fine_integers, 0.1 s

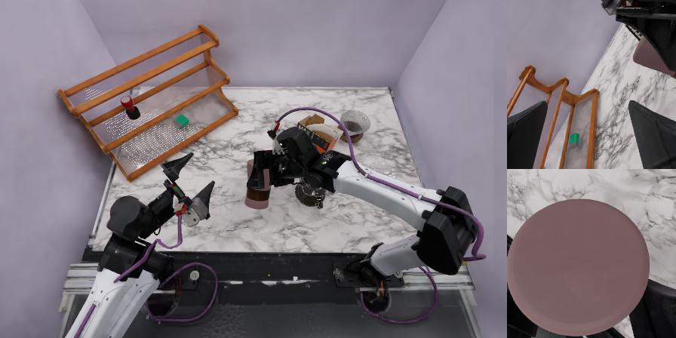R 244 14 149, 36 63 -69, 38 -77 -51, 80. L 211 168 268, 67 -74 7, -47 -49 -73, 89. Camera -112 44 852, 49 -1 -87, -1 -100 0
24400,1427,14921,-24003,-3353,-6366,7979,21079,16785,26828,14393,-15759,22915,8932

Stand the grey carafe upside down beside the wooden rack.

26395,2496,15065,-23143,-4659,-9966,3876,21768,19112,25768,18184,-12818,21306,8934
